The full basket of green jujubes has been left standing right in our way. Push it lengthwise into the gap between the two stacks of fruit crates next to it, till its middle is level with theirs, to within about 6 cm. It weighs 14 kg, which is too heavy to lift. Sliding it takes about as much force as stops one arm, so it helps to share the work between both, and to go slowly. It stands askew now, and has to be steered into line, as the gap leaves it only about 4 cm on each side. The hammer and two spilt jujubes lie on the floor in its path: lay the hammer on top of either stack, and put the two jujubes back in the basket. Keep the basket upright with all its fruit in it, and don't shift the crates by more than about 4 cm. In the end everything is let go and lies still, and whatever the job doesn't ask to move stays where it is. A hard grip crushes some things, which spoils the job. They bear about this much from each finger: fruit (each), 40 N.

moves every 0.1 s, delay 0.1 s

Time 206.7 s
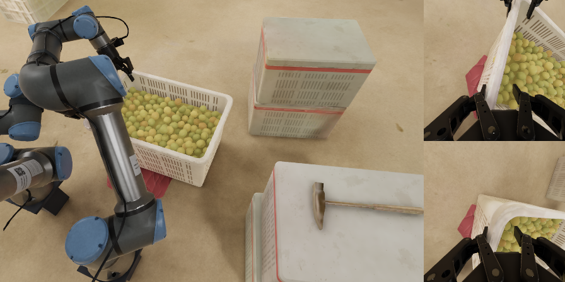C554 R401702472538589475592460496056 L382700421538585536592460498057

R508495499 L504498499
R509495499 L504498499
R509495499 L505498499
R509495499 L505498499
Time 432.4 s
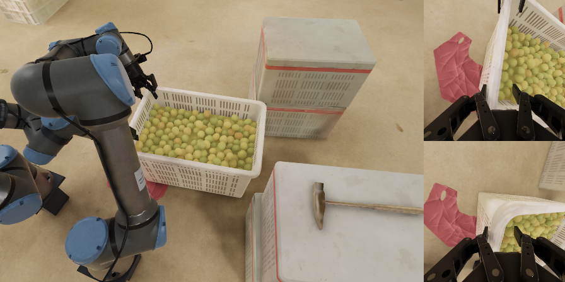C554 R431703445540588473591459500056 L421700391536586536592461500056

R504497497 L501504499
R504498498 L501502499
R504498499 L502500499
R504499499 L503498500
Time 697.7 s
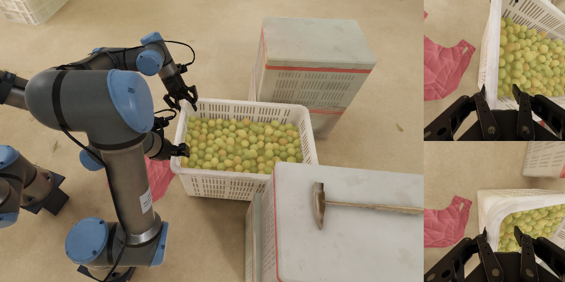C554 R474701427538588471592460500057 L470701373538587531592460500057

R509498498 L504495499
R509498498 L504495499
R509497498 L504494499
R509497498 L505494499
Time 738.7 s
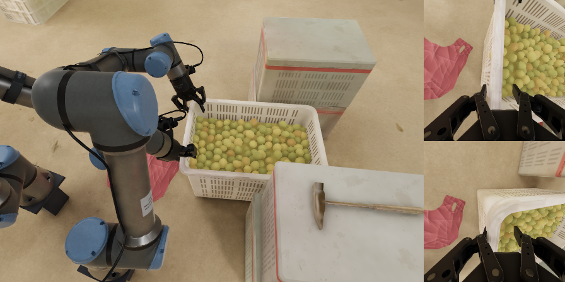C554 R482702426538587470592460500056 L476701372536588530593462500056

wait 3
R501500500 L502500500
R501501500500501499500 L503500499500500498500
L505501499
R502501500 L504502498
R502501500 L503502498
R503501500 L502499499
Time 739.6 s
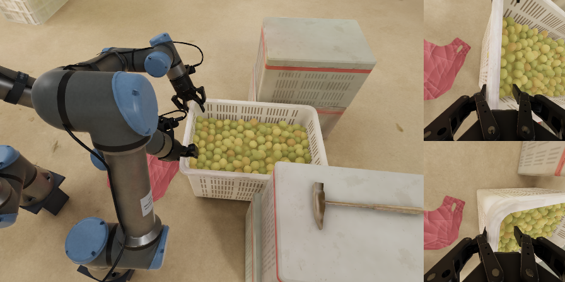C554 R482701426539587470591459499056 L478701372538587530592460500056

R504501499 L502499499
R504500499 L502498499
R505500499 L502498499
R506499499 L502498499
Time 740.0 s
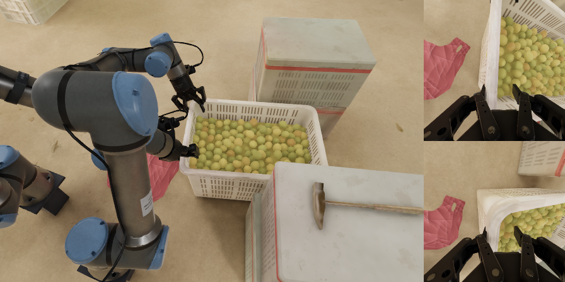C554 R482701426539587470591459500056 L478701372538587530592460500056

R506499499 L503498499
R507499499 L504497499
R507498499 L504496499
R507498499 L504496499
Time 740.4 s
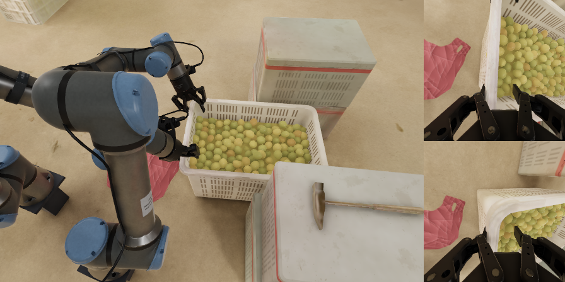C554 R482701426538587470592460499057 L478701372537588530592461500057

R508497499 L504495499
R508497499 L504495499
R508497499 L505494499
R508496499 L505494499
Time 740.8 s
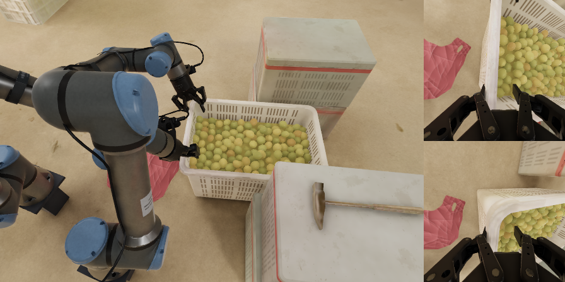C554 R482701426538587470592460500057 L478701372536588530592462500057

R509496499 L505493499
R508496499 L505494499
R509496499 L505493499
R509496499 L505493499
R509495499 L506493499
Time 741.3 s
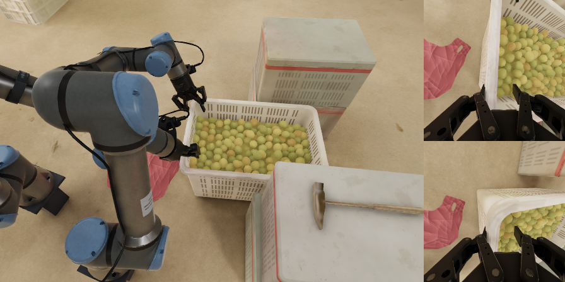C554 R483701426538587470592460500057 L479700372536588530592462500057

R508496498 L505493499
R508496498 L505493499
R508497498 L505494498
R508497498 L505494498
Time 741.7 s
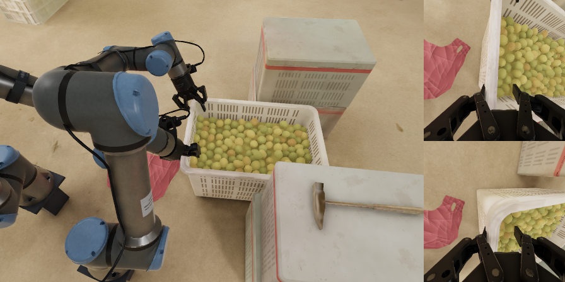C554 R483700426538588470592460499057 L479700372536588530592462500057

R508497498 L505494498
R508497499 L505495499
R508497499 L505495499
R509497498 L505495499
R508497498 L505495498
R509498498 L506495498
R509498498 L506495498
R509497499 L506495499
R509497499 L506495499
R509497498 L506495499
R509497498 L506495499
R509498498 L506495498
R500500500500500500500 L500500500500500500500
R500500500 L500500500
R495500502 L494500502
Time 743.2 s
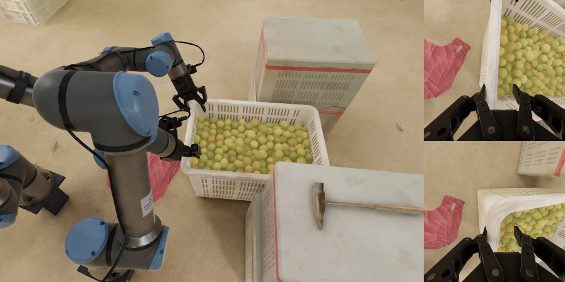C554 R483701426538587470592460500056 L479701372536588530593462500057

R497499501 L497498502
R497500501 L496500502
hold
hold
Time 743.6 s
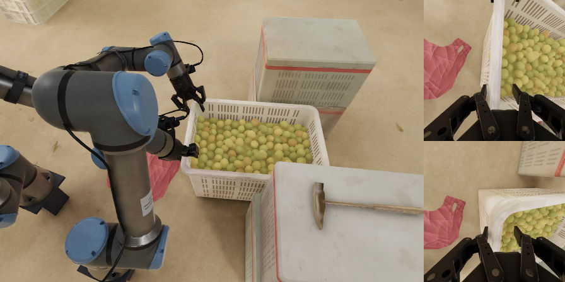C554 R482701426538587470592460499056 L478701372536588530592462500056

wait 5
R501501499 L501501499500500499500
R502501499500499499500 L502501499500500497500
R502501499 L502501499
R502501499 L502502498
L502503499
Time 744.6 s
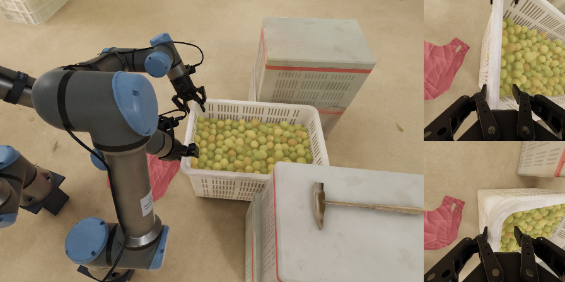C554 R483701426539587470591459500056 L478700372539587530591459500056

R501501499 L502502498
R502501499 L502502498
R503501499 L503501498
R502500499 L503502499
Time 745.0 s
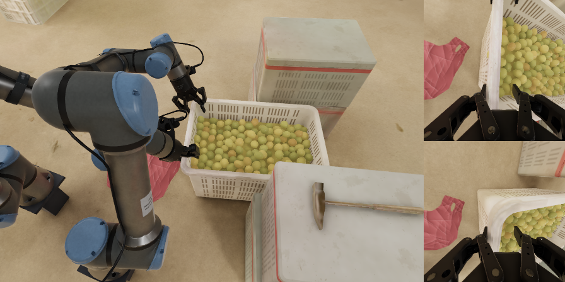C554 R483702426539587471591459500056 L479701372539587530591459500056

R502500499 L503500499
R502500499 L502500499
R502499500 L502499499
R502499500 L502499499
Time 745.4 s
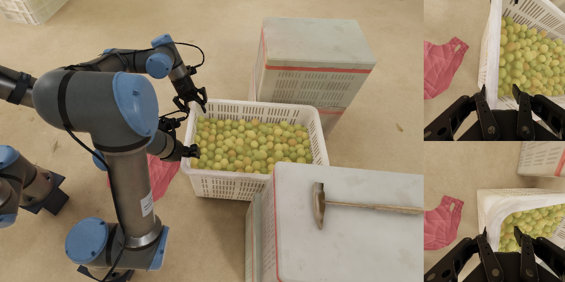C554 R484702425539587470591459500056 L479701372539587530591459500056

R502498500 L502499499
R503498500 L502498499
R503498500 L502498499
R503498500 L502498499
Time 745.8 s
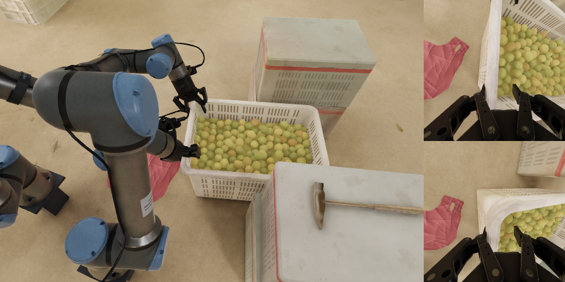C554 R484702425539587470591460500056 L479701372538587530592460500056

R503498500 L502498499
R503498500 L502498499
R503498500 L502498499
R502498500 L502498499
R502498500 L502498499
R503498500 L502498499
R503498500 L502498499
R503498500 L502498499
R502498500 L502498499
R502498500 L502498499
R503498500 L502498499
R503498500 L502498499
R504497500 L503498499
R505497500 L503498499
R506497500 L503497499
R506496500 L503497499
R507496500 L504496499
R507495500 L504496499
R507495500 L504495499
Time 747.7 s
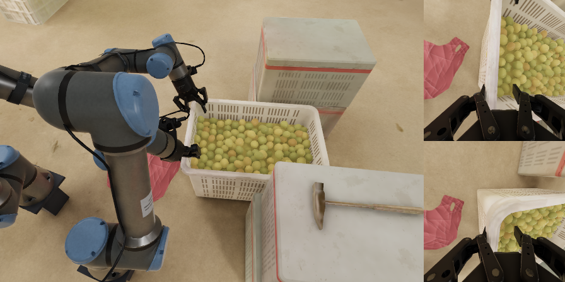C554 R484702425538588470592460500056 L480701371537588530592461500057

R507495500 L505495499
R507495500 L504495499
R508494500 L505495499
R508494500 L505494499
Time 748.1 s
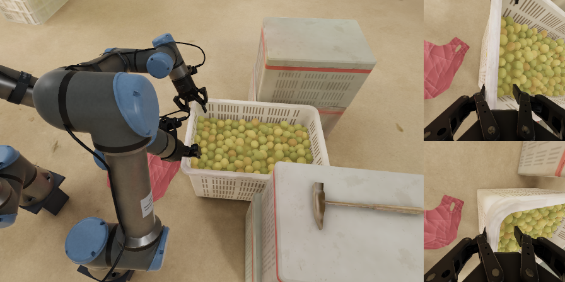C554 R484702425538588470592460500057 L480701371537588530592461500057

R508494500 L505494499
R508493500 L505494499
R507494500 L504494499
R508494500 L505494499
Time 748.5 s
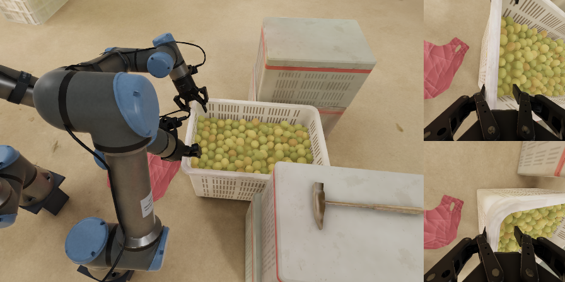C554 R484701425538588470592460500057 L480700372537588531592461500057

R507494500 L505495499
R507495500 L505495499
R507495499 L505495499
R507495499 L505495499
R508495499 L505495499
R508496499 L505496499
R508496499 L505496498
R508496499 L505496498
R508495499 L505496499
R508495500 L505496499
R508495500 L505496499
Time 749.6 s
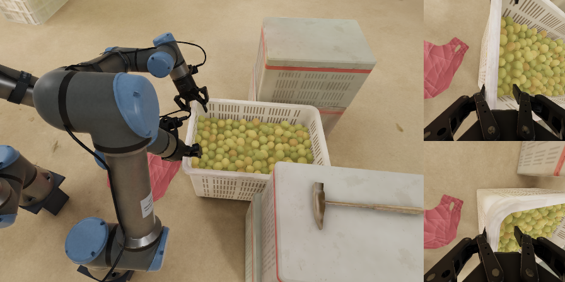C554 R485701425538588470592460500057 L481700371537588531592461500057

R508495500 L506496499
R508496500 L506496499
R509496500 L506496499
R509496500 L506496499
R508496499 L505496499
R500500500500500500500 L500500500500500500500
R500500500 L500500500
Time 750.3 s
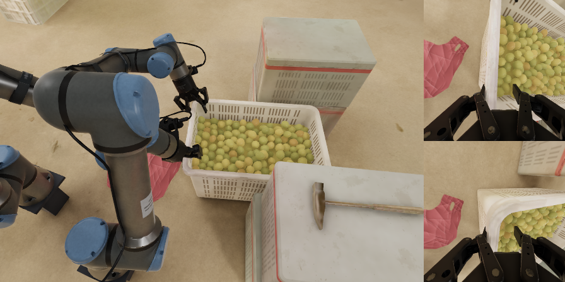C554 R484702425538588470592461500056 L480701371537588530592461500057

R496498502 L497498502
R497497502 L496500501
R496499502 L496501501
hold
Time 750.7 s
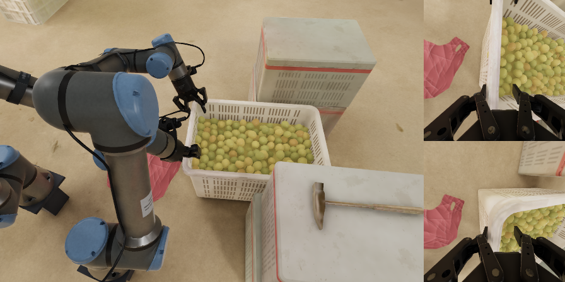C554 R484702425538587470592460501056 L480700371537588530592461500056

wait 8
R502500500 L501501500
R503500499501501499500 L501502500500501499500
R504501499 L502502500
R505501498 L502502500
R504501499 L502501499
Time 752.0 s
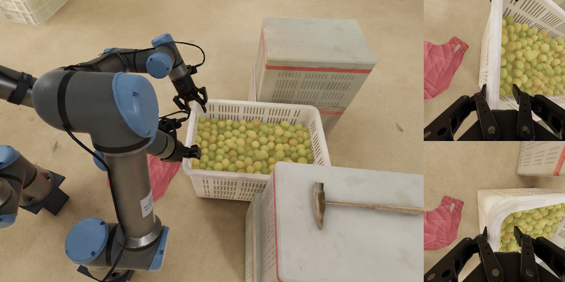C554 R484701425539588471591459499056 L480701371538587530592460500056

R504501499 L503499499
R504500499 L503497499
R504500499 L503497500
R505500499 L502497500
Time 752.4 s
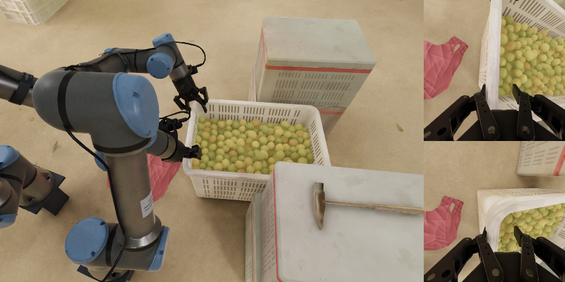C554 R484701425538588471592460499056 L480702371538587530592460500056

R506499499 L502497499
R506499499 L502497499
R507499498 L503496499
R507498498 L503496499
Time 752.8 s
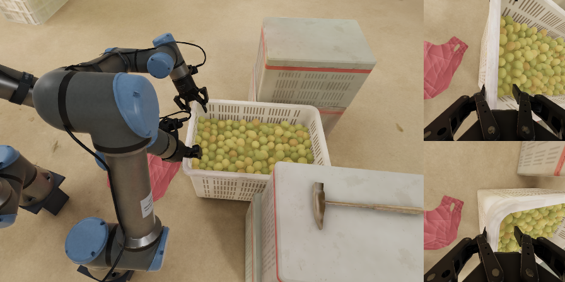C554 R485701425538588471592460499056 L481701371538588530592460500056

R508498499 L503495499
R508497498 L504495499
R508497498 L504494499
R508496498 L504494499
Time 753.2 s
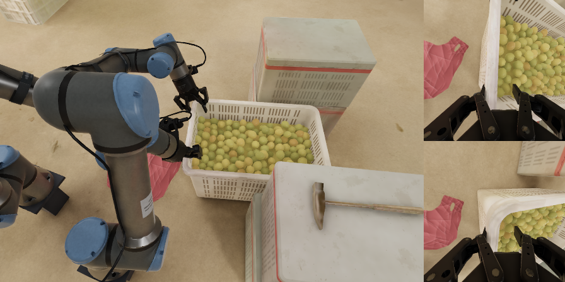C554 R485701425538588471592460500057 L481701371537588530592461500057

R509496498 L504493499
R509496498 L505493499
R509495498 L505493499
R510494499 L505492499
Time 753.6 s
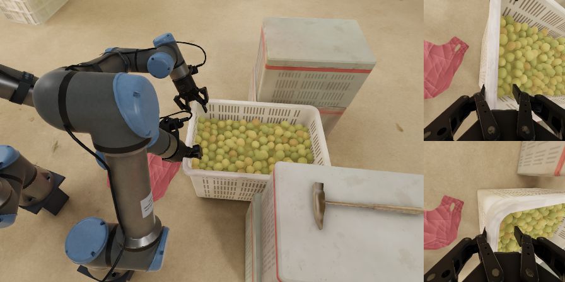C554 R485701425538588471592460499057 L481701371537588530592462500057

R510494499 L505492499
R509495498 L505492499
R510495498 L505492499
R510495498 L506492499
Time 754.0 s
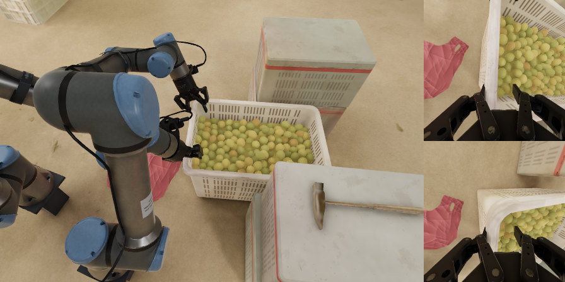C554 R485701425538588471592460499057 L481701371537588530592462500057

R509495498 L505493499
R510495498 L506493499
R509496498 L505493499
R510496498 L506493499
R510496498 L506493499
R510496498 L506493499
R509496498 L505494498
R509497498 L505494498
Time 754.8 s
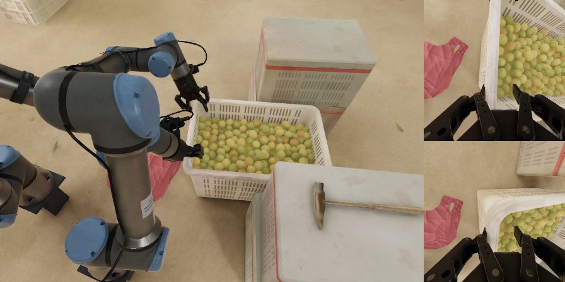C554 R485700425538588471592461500057 L482700371537588530592462500057

R509497498 L505494498
R509497498 L506494498
R510497498 L506494498
R510497498 L506494498
R510497498 L506494498
R510496498 L506494498
R511496498 L506494499
R511496498 L506494499
R511496498 L506494499
R510497498 L506494499
R510496498 L506494499
R510496498 L507494499
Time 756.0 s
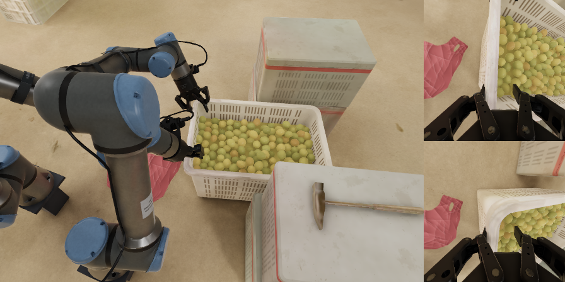C554 R486701425538588471592460499057 L482700371537588530592462500057

R500500500500500500500 L500500500500500500500
R500500500 L500500500
R498498501 L495501500
R496500502
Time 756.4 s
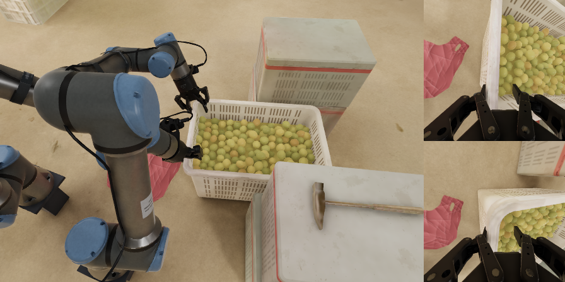C554 R485701425537588471592461499056 L481701371536588530593462500056

R497500501
hold
hold
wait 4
R501501499 L500500500500500499500
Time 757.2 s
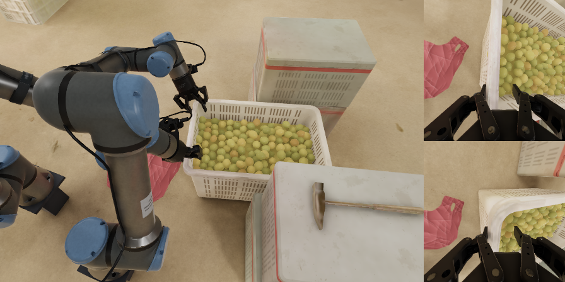C554 R484701426538588471592460499056 L481701371537588530592462500056

R502502499499499499500 L501501500501499497500
R503503499
R503503499 L501502500
R503503499 L500503500
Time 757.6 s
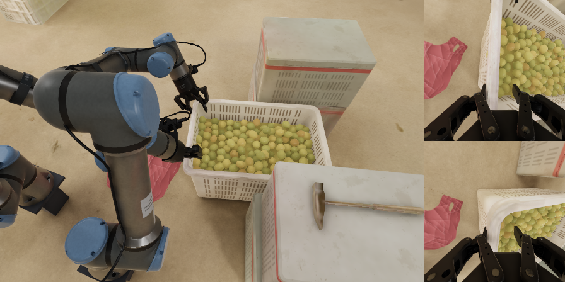C554 R485701425539587470592460500056 L481701371539587531591459500056

R503503498 L500503500
R503502499 L501502500
R503501499 L501501500
R504500499 L502500500
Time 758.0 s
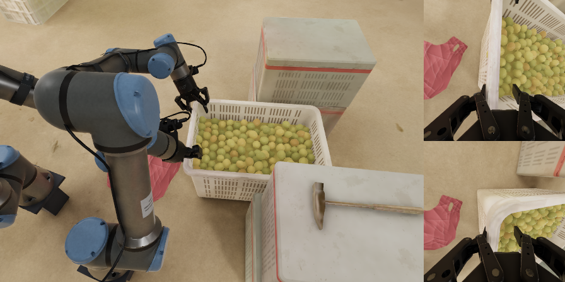C554 R486702425539587471592460500056 L481701371539587531591459500056

R504499499 L502498499
R505499499 L503498499
R506498499 L503498499
R506498499 L503497500
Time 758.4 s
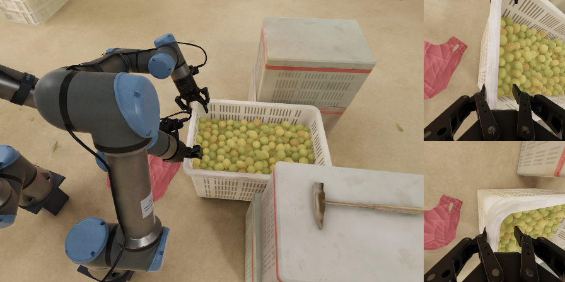C554 R486702425538588471592460501056 L482701371538587531591460500056

R507498499 L503497500
R507497499 L504496500
R507497499 L504496500
R508496499 L504495500
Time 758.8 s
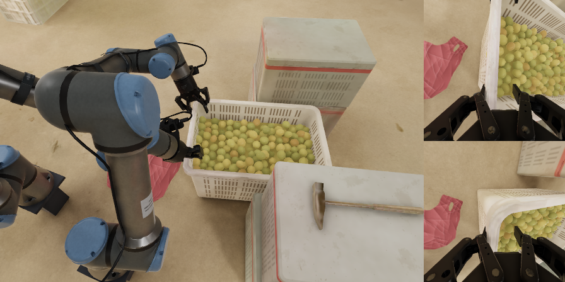C554 R486702425538588470592461501057 L482701371538587531592460500057

R508496499 L504495500
R508495499 L505494500
R509495499 L505494500
R509494499 L505493499
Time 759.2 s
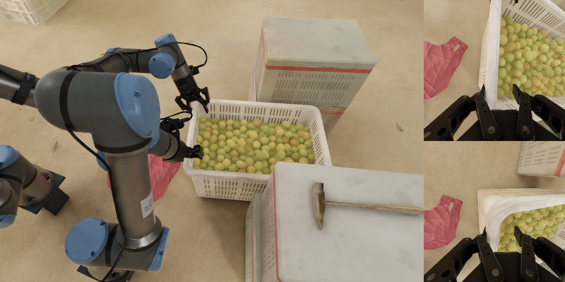C554 R486702425538588470592461501057 L482701371537587531592461500057

R508495499 L505494499
R509494499 L505493499
R509494499 L505493499
R508495499 L505493499
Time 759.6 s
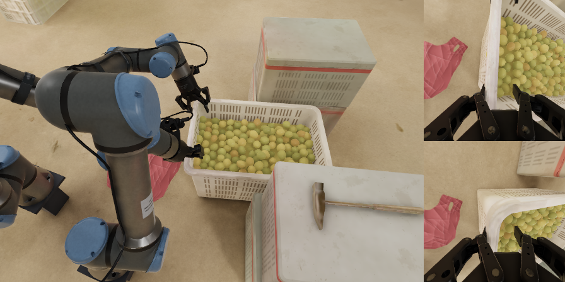C554 R486702425538588470592461501056 L482701371537588531592461500057

R500500500500500500500 L500500500500500500500
L500500500
R496503501
R498502501 L499502500
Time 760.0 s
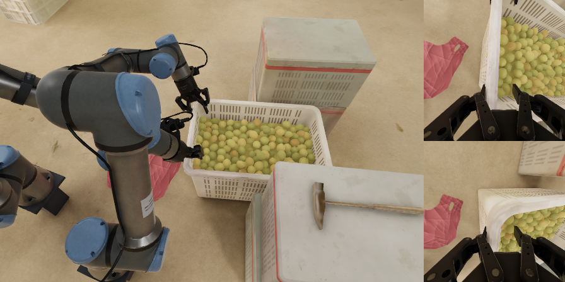C554 R486703425537588470592461501056 L481701371537588531592461500056

R498501501
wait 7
R501499500501500499500
R502498499501501498500 L500500500500500498500
R503496499 L499500500
